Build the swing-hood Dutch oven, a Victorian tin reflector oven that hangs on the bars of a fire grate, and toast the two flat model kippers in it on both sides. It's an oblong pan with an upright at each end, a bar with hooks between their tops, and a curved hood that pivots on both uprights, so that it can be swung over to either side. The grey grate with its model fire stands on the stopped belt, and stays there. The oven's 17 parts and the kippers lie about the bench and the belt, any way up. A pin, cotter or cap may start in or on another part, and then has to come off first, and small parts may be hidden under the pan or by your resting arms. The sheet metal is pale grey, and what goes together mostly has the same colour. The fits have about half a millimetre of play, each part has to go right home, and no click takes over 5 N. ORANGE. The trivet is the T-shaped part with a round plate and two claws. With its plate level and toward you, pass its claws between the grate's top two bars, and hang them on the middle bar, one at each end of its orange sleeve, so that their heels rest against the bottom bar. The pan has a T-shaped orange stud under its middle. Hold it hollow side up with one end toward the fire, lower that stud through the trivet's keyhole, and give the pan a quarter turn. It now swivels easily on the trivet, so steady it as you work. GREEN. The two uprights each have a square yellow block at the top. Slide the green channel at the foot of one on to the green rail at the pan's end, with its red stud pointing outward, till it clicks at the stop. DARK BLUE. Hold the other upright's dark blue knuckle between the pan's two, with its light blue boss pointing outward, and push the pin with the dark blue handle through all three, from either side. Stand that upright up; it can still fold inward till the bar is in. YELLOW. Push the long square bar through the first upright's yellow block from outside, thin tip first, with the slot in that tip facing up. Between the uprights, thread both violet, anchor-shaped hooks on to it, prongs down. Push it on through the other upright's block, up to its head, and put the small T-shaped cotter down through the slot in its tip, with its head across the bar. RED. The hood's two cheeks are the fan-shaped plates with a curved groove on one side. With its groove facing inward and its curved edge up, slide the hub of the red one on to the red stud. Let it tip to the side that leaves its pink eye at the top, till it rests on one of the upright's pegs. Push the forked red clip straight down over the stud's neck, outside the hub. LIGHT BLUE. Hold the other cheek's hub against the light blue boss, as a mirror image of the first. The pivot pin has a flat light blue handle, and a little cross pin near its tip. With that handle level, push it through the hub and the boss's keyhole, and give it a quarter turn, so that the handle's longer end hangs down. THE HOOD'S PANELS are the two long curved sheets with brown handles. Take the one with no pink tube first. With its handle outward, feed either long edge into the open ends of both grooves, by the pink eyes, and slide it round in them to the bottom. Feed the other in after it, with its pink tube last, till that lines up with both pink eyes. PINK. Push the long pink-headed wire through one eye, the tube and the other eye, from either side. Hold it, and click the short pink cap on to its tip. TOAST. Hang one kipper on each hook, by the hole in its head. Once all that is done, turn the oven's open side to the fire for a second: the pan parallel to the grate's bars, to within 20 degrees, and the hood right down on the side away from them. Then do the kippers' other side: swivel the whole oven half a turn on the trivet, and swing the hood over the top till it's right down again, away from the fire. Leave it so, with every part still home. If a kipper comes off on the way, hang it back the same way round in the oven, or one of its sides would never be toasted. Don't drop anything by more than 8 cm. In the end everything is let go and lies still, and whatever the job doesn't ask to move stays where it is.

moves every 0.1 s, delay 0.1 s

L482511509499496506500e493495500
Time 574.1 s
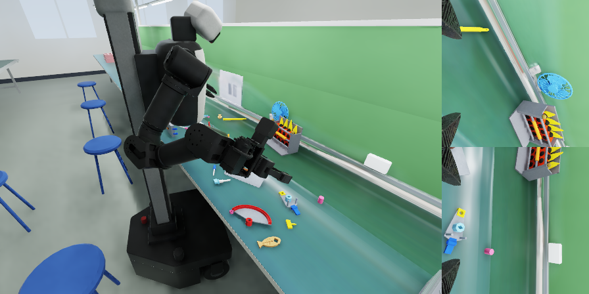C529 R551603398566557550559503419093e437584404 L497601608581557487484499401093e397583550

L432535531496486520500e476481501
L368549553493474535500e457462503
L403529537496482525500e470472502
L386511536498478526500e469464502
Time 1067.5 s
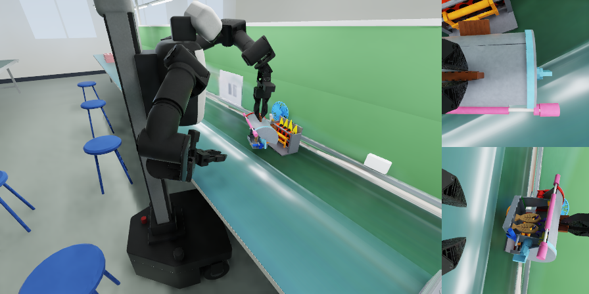C529 R504631468573529562566493425041e460557365 L554604513500600500400500499013e511503567

L499501505501536500500
L500501505501539500500
L500501506501543500506
L501501505501545500500
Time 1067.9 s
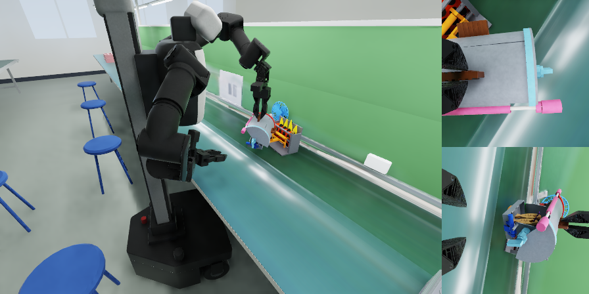C529 R504631468573529562566493425041e460557365 L553604513500600501415499553013e507498570

L502501505501546500500
L502501504500548500500e502514508
L502501503500549501500e505518503
L503500501500548501500
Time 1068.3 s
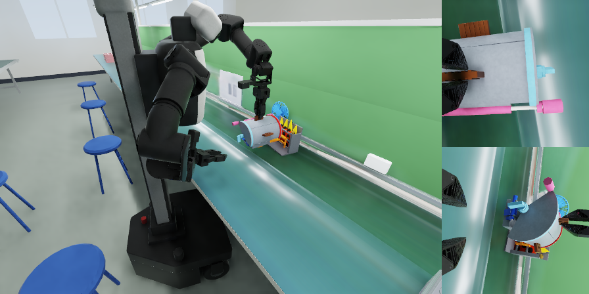C529 R504631468573529562566493425041e460557365 L553604514500600502472498596014e507499573

L503500499500547500500
L503500498499546500500
L503500498499543501500
L502499497500540501500e511524484
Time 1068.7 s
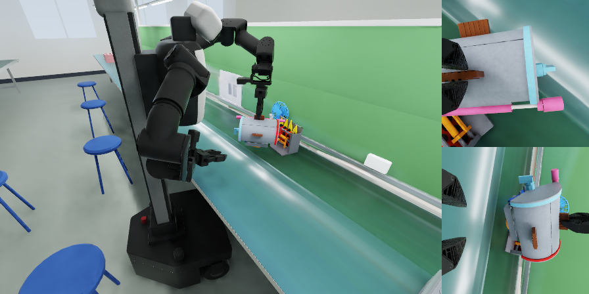C529 R504631468573529562566493425041e460557365 L553604515501600502541498591014e511505567

L501499495500536501500e509524489
L501499492498533501500
L499499493498530501500
L498499493498530501500
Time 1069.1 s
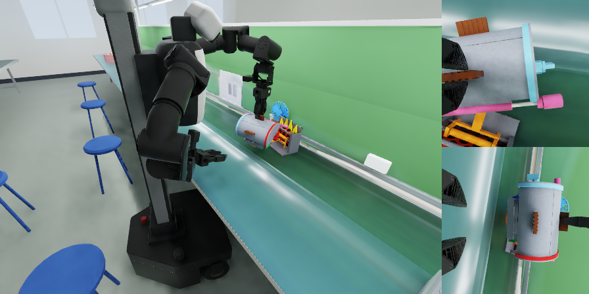C529 R504631468573529562566493425041e460557365 L554604516501600503580498559014e514512563

L497499494499529501500e495478506
L496499496500530501500e493464504
L496500503502519500500e494475503
L497501504501506500500
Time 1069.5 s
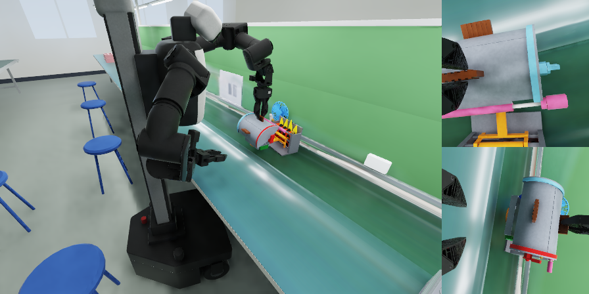C529 R504631468573529562566493425041e460557365 L554604514500600501596499527014e513508564

hold
hold
hold
hold
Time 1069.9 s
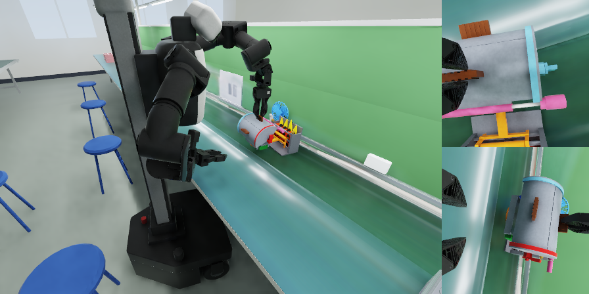C529 R504631468573529562566493425041e460557365 L554604514500600501597499524014e512507565

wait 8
L499500499501497498514
L498500498501495495500
L497501496502493492500
L496501495502491491493e501502498
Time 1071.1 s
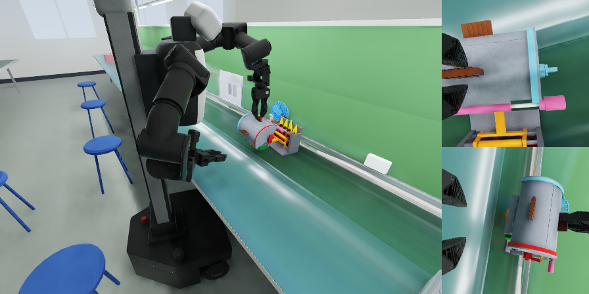C529 R504631468573529562566493425041e460557365 L553604514506600503596494529024e512508565

L496500494500494495490e499488496
L502499502503497494491
L500501502504499493500
L496502499503500493500
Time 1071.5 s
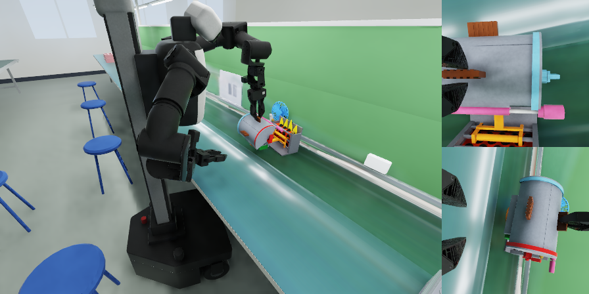C529 R504631468573529562566493425041e460557365 L551604512514599506592485536017e512507564

L497501500503499494500e498485496
L498501501502499495500e498484495
L501500503503500495500
L499501502503500496500
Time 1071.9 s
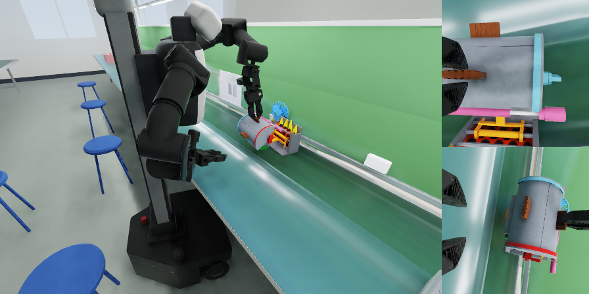C529 R504631468573529562566493425041e460557365 L549605511522597508590477537016e512503563

L499501500502500495500
L498501500502500495500
L498501501502500496500
L499501501503500496500
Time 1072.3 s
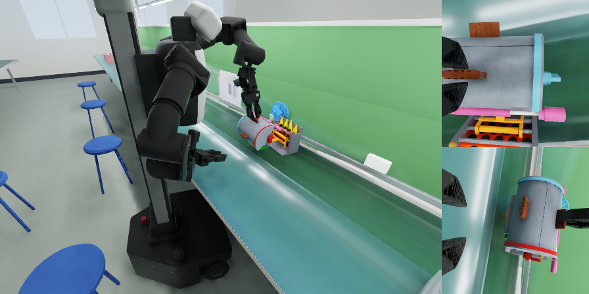C529 R504631468573529562566493425041e460557365 L548605511528596511588470536016e512502563

L498501500503500495500
L498501500502501495513e502508501
L498501500502501496513e502510502
L497502498502500497510
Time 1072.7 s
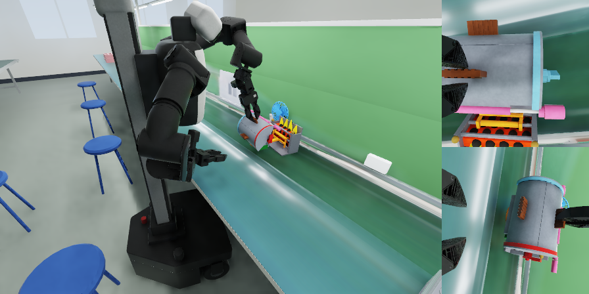C529 R504631468573529562566493425041e460557365 L548606511534593514586463535022e512502562

L498501498501500497500
hold
hold
L501500502
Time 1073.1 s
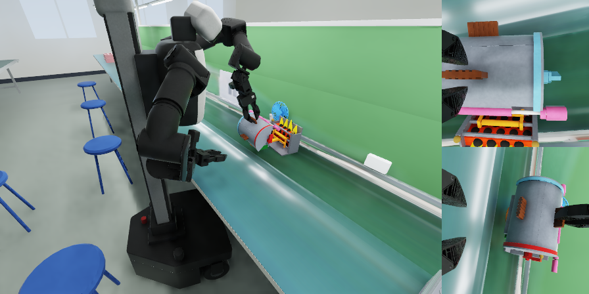C529 R504631468573529562566493425041e460557365 L546606510536592515585461535028e512503562

hold
hold
hold
hold
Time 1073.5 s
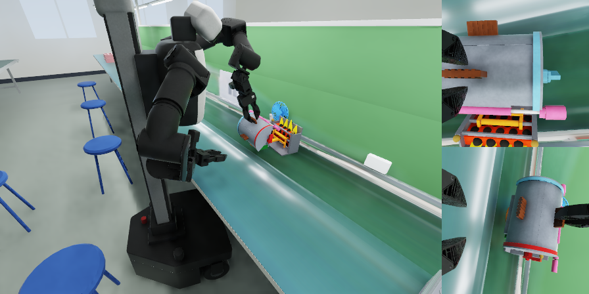C529 R504631468573529562566493425041e460557365 L547606511537592515585461535028e512503562

hold
L498494499
L496489498
L496485497
L497488497
L498488498498502500500e498504509
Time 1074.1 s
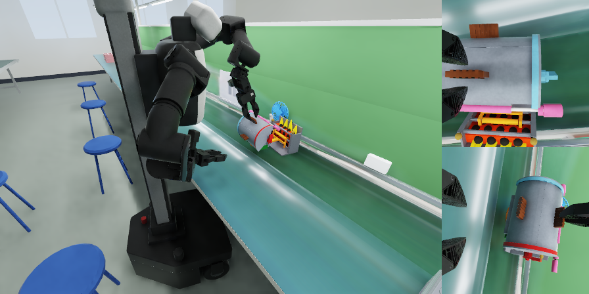C529 R504631468573529562566493425041e460557365 L545602510536592515585461535028e511501562

L498487498496503501500e497507516
L498486496494502502500
L498489497496502501500
L503490500495503501500
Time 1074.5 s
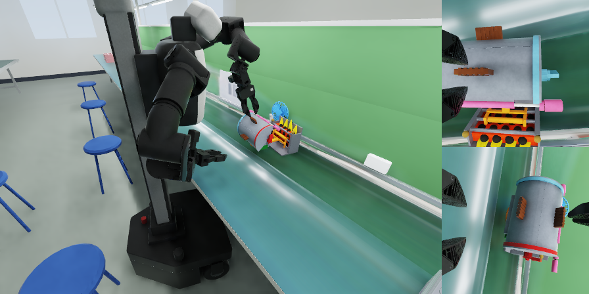C529 R504631468573529562566493425041e460557365 L544597510536593510587463534028e510502568

L507490503494504502500
L509489504493503503500
L508490503492503503500
L507492502494502501500e491496515
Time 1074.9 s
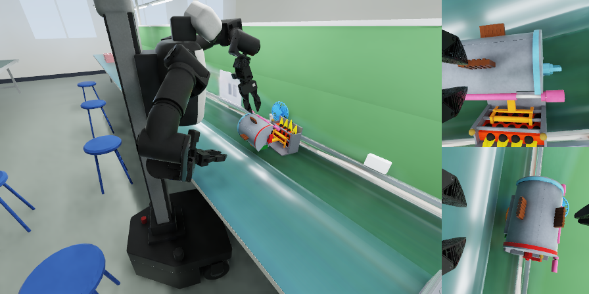C529 R504631468573529562566493425041e460557365 L547594512533594501590469531028e507504574

L507494502495502501500e491489511
L510493506496502501500
L511493508496502502500
L510493506495502502500
